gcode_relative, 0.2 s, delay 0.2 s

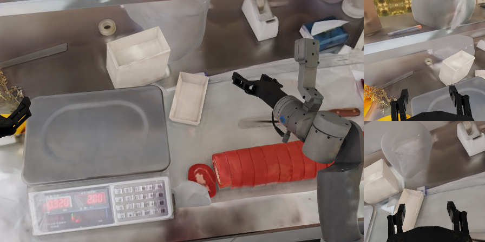R 541 -162 173, 83 26 -49, 7 -92 -38, 72. L 469 331 300, 93 -26 -27, -27 -96 0, 72. Camera 120 47 868, 43 -5 -90, -12 -99 0

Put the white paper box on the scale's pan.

T1 G91 G1 X-9.5 Y22.7 Z-20.8 A-1.1 B4.3 C0.4 S72.4
